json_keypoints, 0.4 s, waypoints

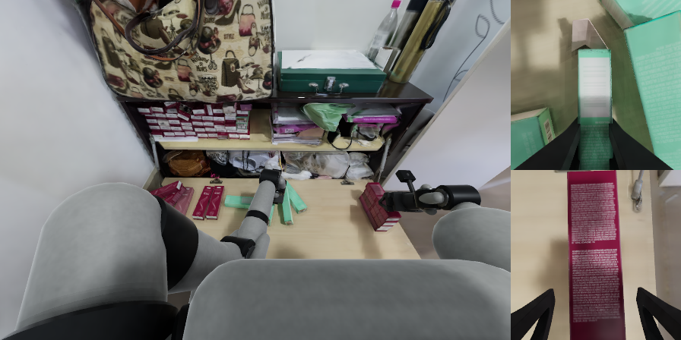R 451 -457 137, 51 0 -86, -2 -100 -1, 69. L 531 -17 47, 31 -15 -94, -29 -96 6, 18. Base. Camera 65 61 718, 70 0 -72, 0 -100 0
{"right": {"points": [390.5, -456.7, 240.3, 452.1, -412.3, 137.4, 450.8, -501.0, 136.5]}, "left": {"points": [493.3, 1.6, 159.3, 525.2, -35.1, 47.9, 536.2, 1.3, 45.6]}, "base": [0.0, 0.0, 0.000]}

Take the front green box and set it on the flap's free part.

{"right": {"points": [378.0, -426.9, 277.3, 442.5, -374.8, 179.6, 442.3, -464.5, 173.0]}, "left": {"points": [496.0, 0.3, 213.9, 528.5, -34.7, 102.6, 537.8, -4.3, 100.3]}, "base": [-0.1, -0.1, 0.000]}
